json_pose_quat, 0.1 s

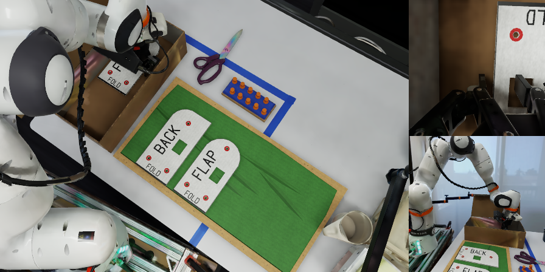R 489 157 22, -19 1 -98, 10 99 -1, 40. Camera 142 -297 1051, 22 17 -96, 45 -89 -5
{"arm": {"position": [0.489, 0.157, 0.022], "rotation": [0.095, -0.052, -0.994, 0.001], "gripper": 0.040}}

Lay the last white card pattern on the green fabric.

{"arm": {"position": [0.488, 0.159, 0.015], "rotation": [0.097, -0.064, -0.993, -0.005], "gripper": 0.036}}
